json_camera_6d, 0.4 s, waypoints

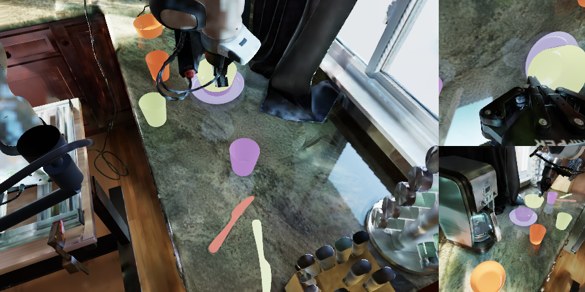R -1 -177 814, -3 37 93, -14 -92 37, 2. Camera 679, -1 -60 -80
{"arm": {"position": [-0.001, -0.177, 0.814], "rotation": [-0.990, 0.117, -0.075, -0.137, -0.920, 0.367], "gripper": 0.002}}

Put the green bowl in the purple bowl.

{"arm": {"position": [0.009, -0.222, 0.850], "rotation": [-0.951, 0.247, -0.186, -0.300, -0.886, 0.355], "gripper": 0.000}}
